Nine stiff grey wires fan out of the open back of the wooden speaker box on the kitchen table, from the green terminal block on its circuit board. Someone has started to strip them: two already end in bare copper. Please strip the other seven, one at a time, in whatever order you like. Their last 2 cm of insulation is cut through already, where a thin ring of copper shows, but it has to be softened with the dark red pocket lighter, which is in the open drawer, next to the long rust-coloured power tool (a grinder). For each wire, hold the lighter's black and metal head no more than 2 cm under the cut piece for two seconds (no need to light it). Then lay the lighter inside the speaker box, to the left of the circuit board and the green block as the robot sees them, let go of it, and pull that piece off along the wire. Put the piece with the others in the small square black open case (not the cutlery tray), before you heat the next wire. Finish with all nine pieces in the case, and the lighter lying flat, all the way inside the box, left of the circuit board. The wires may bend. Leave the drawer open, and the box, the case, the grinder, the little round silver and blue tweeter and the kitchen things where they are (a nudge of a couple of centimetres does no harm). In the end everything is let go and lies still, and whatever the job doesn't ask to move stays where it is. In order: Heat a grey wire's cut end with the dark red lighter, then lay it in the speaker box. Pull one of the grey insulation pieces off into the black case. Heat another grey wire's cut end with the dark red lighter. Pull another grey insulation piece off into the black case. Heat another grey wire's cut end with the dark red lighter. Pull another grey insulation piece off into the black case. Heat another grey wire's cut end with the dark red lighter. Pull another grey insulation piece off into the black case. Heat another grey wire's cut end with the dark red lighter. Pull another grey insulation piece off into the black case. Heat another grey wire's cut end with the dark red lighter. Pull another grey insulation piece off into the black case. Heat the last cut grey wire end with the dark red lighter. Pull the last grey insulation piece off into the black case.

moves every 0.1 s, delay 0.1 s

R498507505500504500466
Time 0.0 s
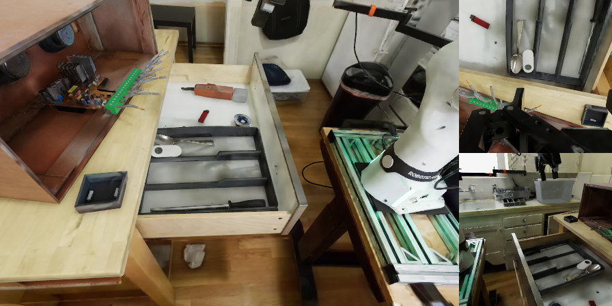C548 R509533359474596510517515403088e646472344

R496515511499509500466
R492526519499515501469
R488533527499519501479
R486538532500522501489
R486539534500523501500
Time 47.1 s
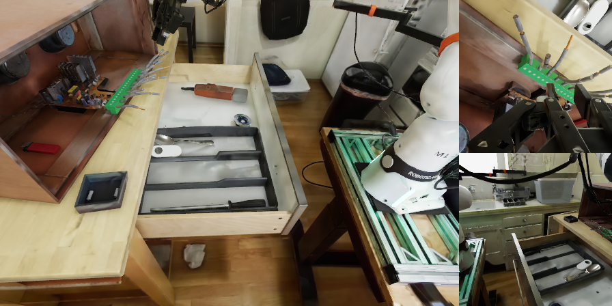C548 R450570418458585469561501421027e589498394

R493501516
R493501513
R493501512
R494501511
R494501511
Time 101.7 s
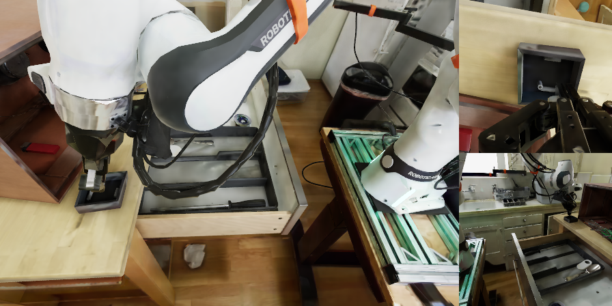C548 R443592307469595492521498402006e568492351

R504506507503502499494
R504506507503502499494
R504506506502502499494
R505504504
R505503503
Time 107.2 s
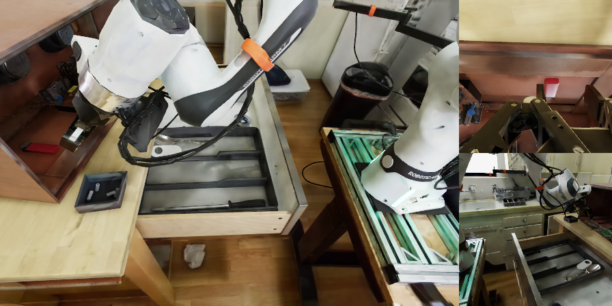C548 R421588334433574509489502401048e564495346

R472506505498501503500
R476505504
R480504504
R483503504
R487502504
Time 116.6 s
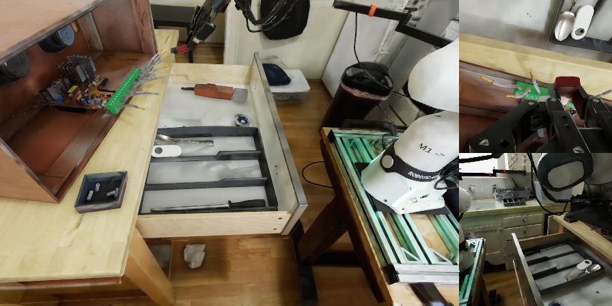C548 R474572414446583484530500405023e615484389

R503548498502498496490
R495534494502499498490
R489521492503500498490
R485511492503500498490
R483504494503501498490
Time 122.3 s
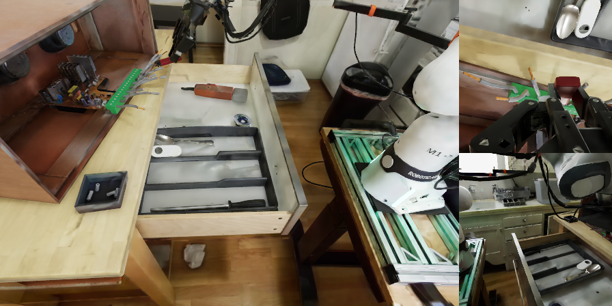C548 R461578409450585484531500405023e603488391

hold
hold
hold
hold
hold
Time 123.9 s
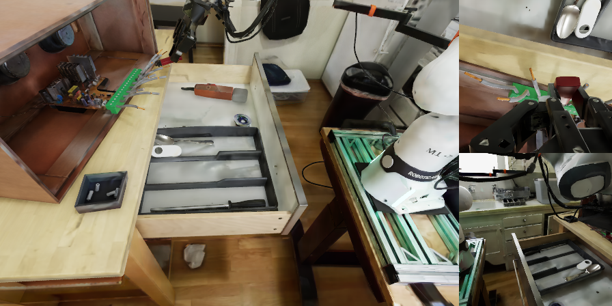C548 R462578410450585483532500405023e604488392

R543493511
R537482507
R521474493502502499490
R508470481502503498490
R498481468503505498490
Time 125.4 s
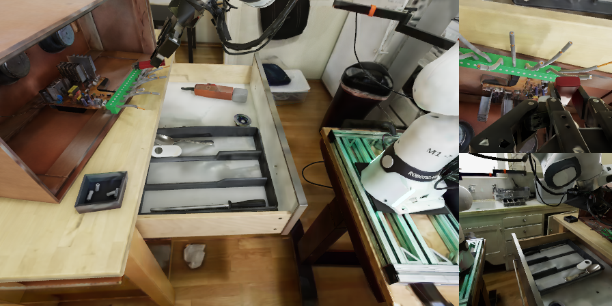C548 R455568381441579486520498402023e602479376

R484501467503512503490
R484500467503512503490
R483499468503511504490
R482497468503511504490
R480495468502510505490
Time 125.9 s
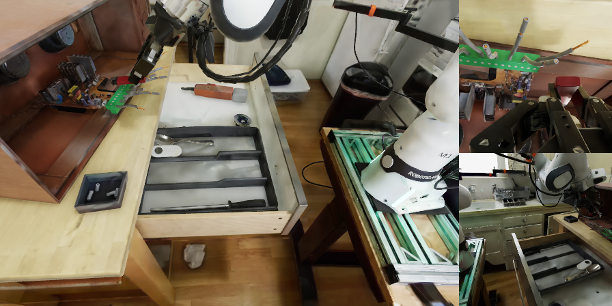C548 R447570365437578492510498401023e593479366

R479495466501510505490
R479494466501510505490
R477498467501509505490
R474500467500509505490
R472503469500508505490
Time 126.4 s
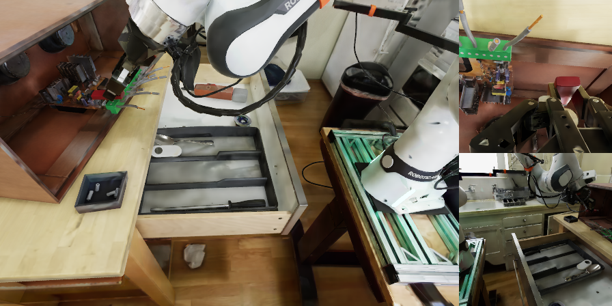C548 R439571350434575501500501400023e584480355

R467512473499507505490
R463521477499505504490
R460527481499504503490
R457532486499503503490
R456534490499502503490
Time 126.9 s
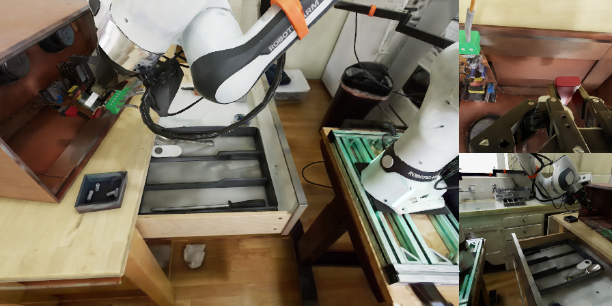C548 R429575339433574505494501400023e575485347

R456535493499502503490
R455534495499501503490
R453533496499501503490
R454531496499501503490
R456526499
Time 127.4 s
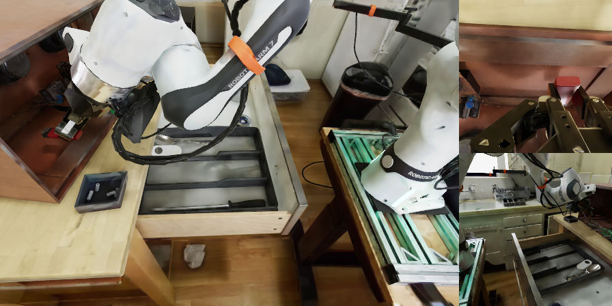C548 R416587336432573505493501400023e562497345

R460521501
R465515503
R474509502
R479509503
R483509503
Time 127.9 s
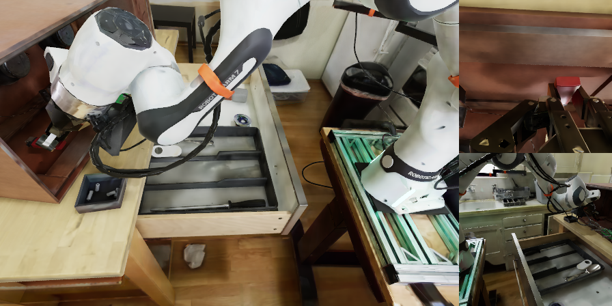C548 R405594335431572506493501400023e554509345

R486510504
R487510504
R490509504
R492509504
R493510504
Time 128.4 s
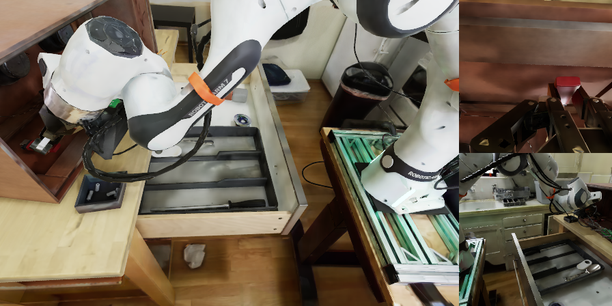C548 R401596335431572506493501400023e551514345

R494511504
R495509504
R496507504
R497504504
R497503504
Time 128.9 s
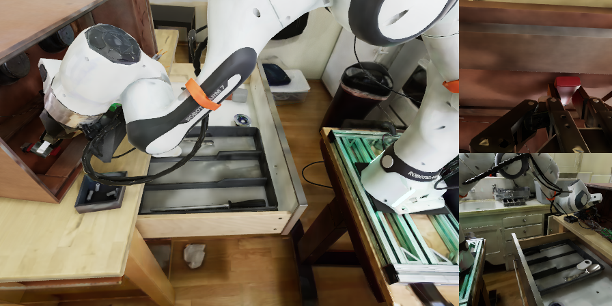C548 R400599335431572506492501400023e550516345

R498502504
R499502503
hold
hold
hold
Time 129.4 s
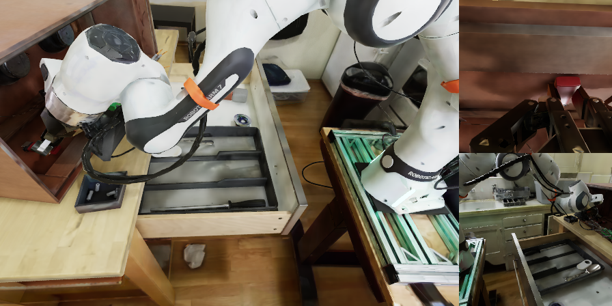C548 R399600337431572506492500400023e550517346

R501500498500500500523
R501500499500500500523
R501500500500500500523
R501500500500500500516
R501500500500500500507
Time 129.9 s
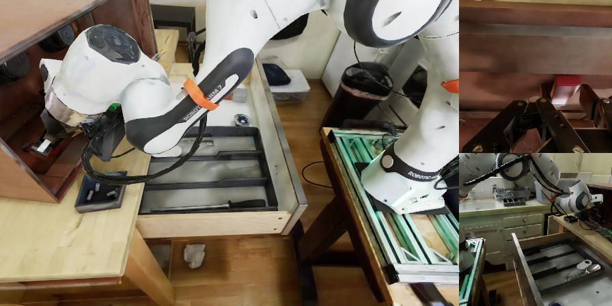C548 R399600336431572506492500400043e550517346

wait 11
R508494499
R515488499
R526479498
R536470498
R547458502
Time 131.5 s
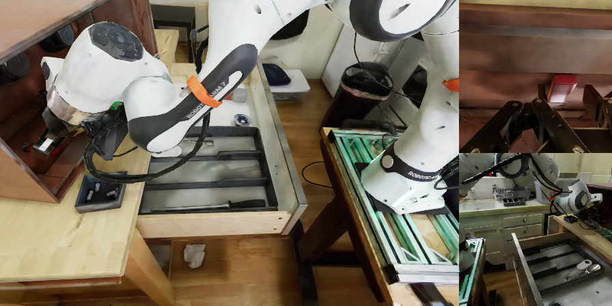C548 R401598336431572505493500400046e552513346

R555449506
R560444512
R563441516
R563446524499500497481
R563451530499497495481
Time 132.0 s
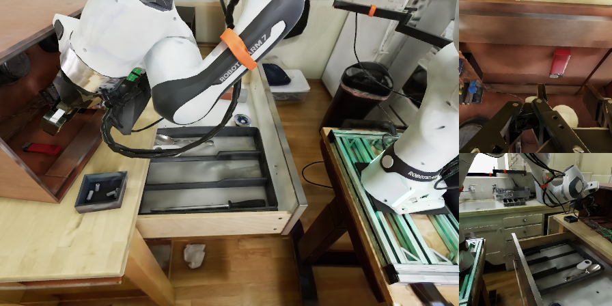C548 R415579339430571506492501400045e564496346

R555466538500494493483
R547479543501492491493
R539489542501492491500
R531495541501491490500
R526498541502490490500
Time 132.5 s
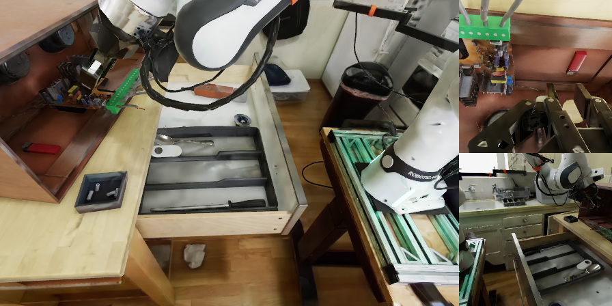C548 R430568354436577500499499400027e579483356

R522498541502490491500
R520498542502490491500
R518496544501490491500
R515494543501490491500
R512493544501490491500
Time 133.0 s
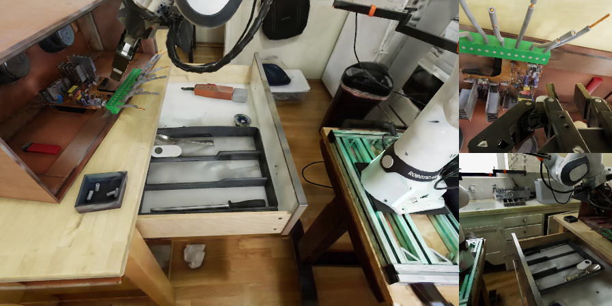C548 R439570370446584495511500401027e584482364

R511493544501490491500
R509495544501490492500
R507496545501490492500
R506497544500490492500
R504497540500491493500
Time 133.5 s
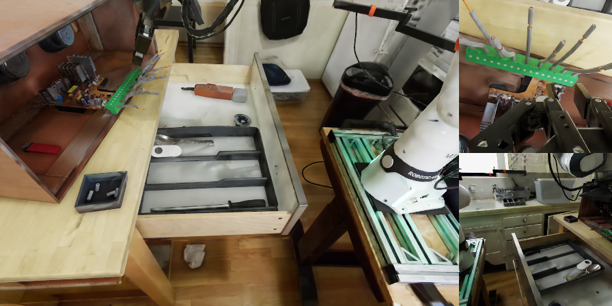C548 R445569387458590492523502403027e586483369

R501496534500493495500
R500497529500494496500
R500497526501495496500
R500497524501496497500
R500497523501497497500
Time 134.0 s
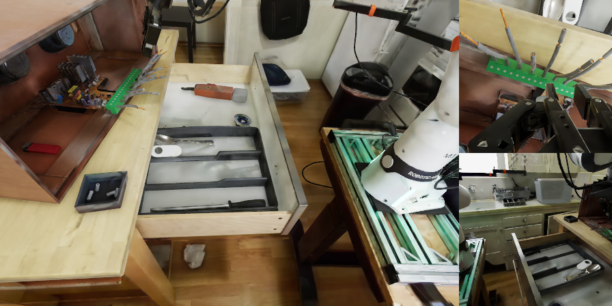C548 R448569396465593488531500405027e585486374

R500498521502498497500
R499498519502498498500
R499498519502499498500
R500498519502499498500
R501498521503499497500
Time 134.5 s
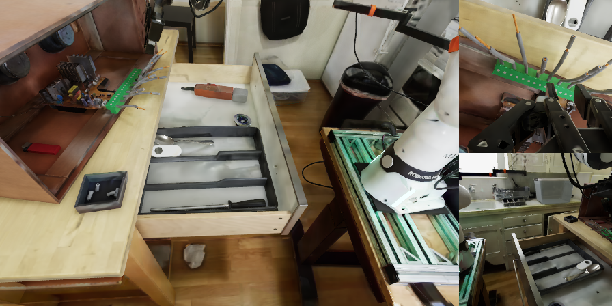C548 R449568400467594487534499406027e584487376

R500498519503499498500
R499499517503499498500
R498499514
R499499513
R498499512
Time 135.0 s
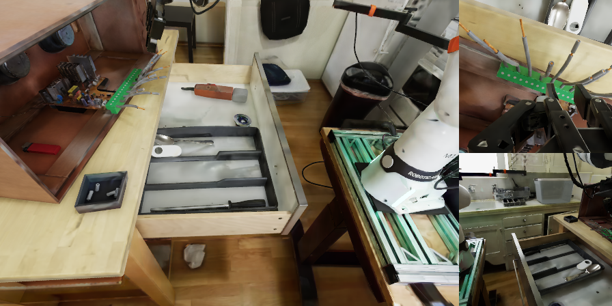C548 R449568402469594486536498407027e583488377

R498498512
R498499510
R498499507
R499500503
hold
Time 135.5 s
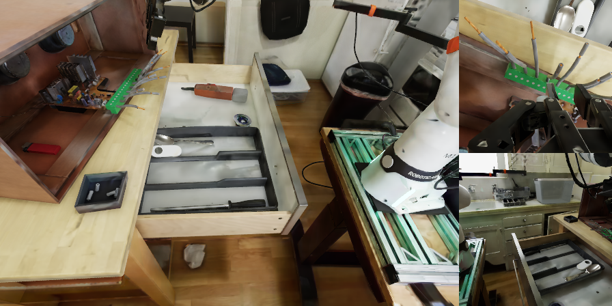C548 R449568405470595488537500407027e583489378

hold
hold
hold
hold
hold
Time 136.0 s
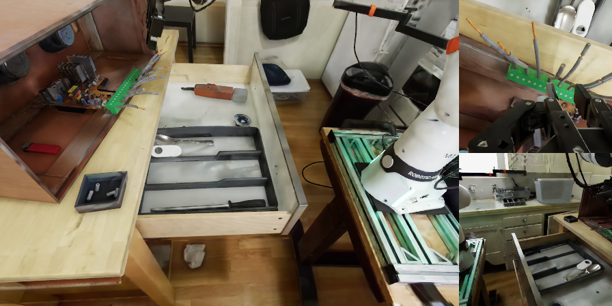C548 R449568406470595489536500407027e582490378

hold
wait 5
R504507501
R507514502501501499500
R508521502
R507525503501502499500
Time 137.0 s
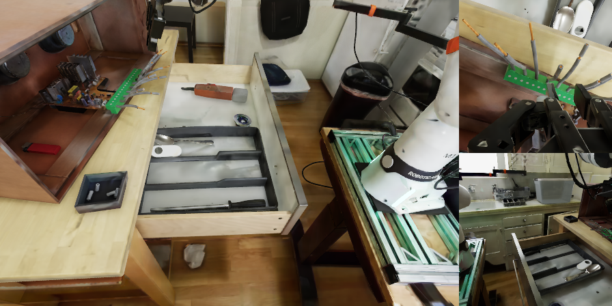C548 R449570405471595488536500407027e582490378

R504525504
R501525504
R499523504
R497521503
R497515503
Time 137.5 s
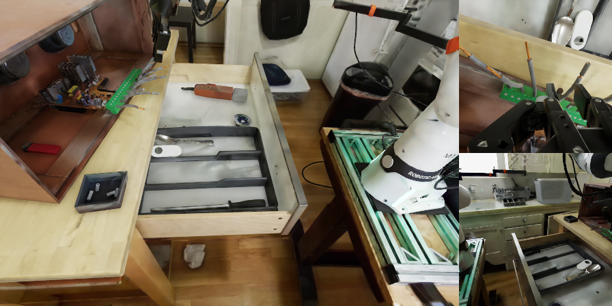C548 R452577405473596489535499406027e582490378

R496510503
R496506503
R496505503
R496505503
R496505503
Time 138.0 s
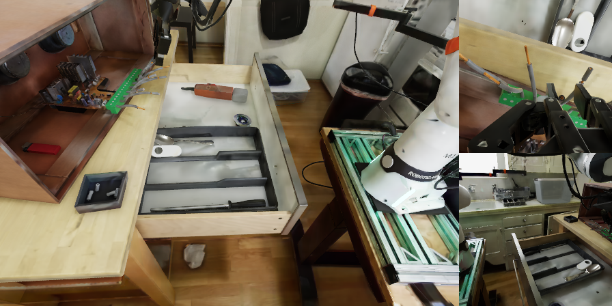C548 R452579405473596489534499406027e582490379

R497505502501500502473
R498504501500500501473
R499503500500500500476
R499501500500500500486
R499500500500500500494
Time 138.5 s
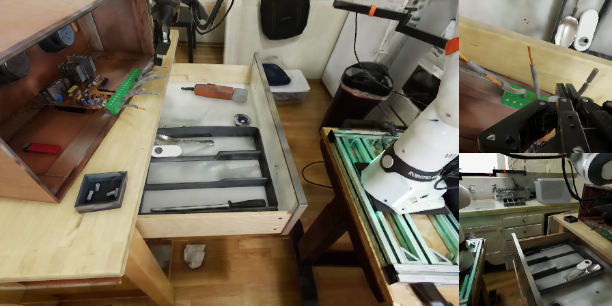C548 R451581406471595490534500406006e582491379

R500500500500500500494
R504497502500500500494
R507495503
R511492505
R515489506
R519487507
R522485507
R528481508
R534478509
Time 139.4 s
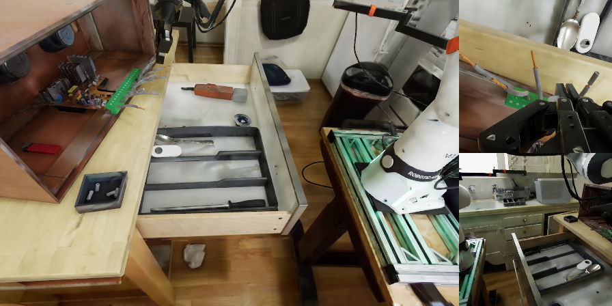C548 R453579407471595491533501406006e583489378

R535478497
R535481483498500501494
R529489464498501501494
R523495453498501502494
R519500447498502502494
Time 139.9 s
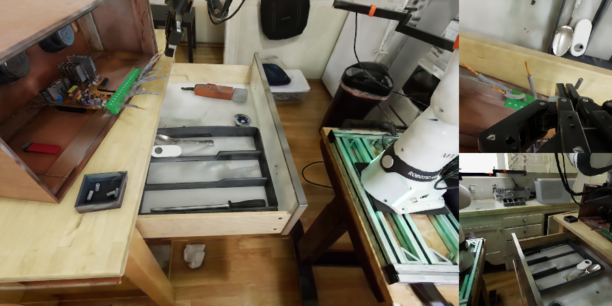C548 R460574406470595491532501405006e589483374

R518503447498504502494
R516503448499505502494
R514503448499505502494
R513502448499505501494
R510502449499505501494
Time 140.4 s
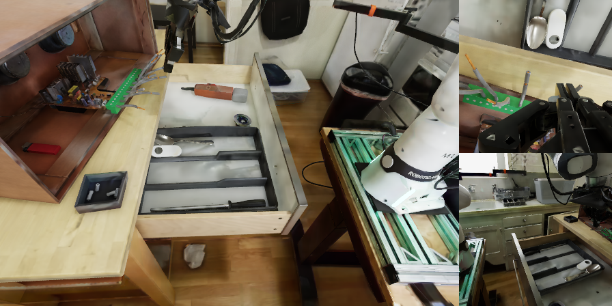C548 R462576387466594490529501404006e593478365

R508502450499505501494
R506503451499505501494
R503503451499505500494
R500504452500505500494
R498504454500504499494
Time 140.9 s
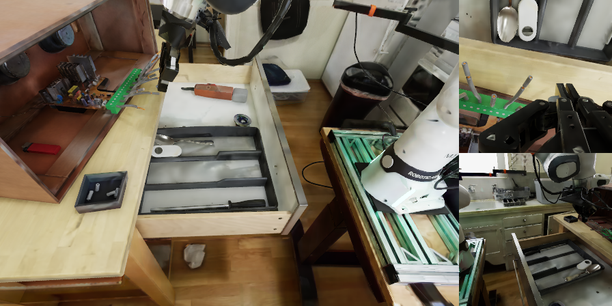C548 R462578367465593491525500403006e594476359

R495505456501503499494
R492505457501503499494
R489507459501503499494
R486509459
R482509459500502498494
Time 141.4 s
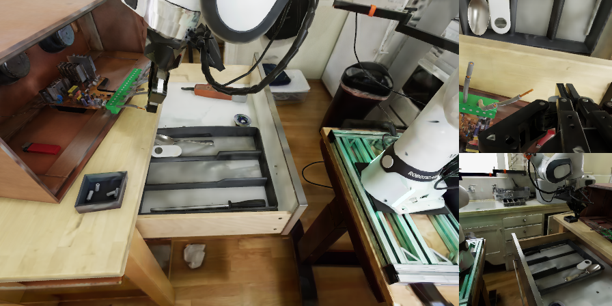C548 R459580349465593493522501403006e591477355

R478508459499502498494
R476508459499502497494
R476509459499502497494
R478509460499502496494
R478510460500502495494
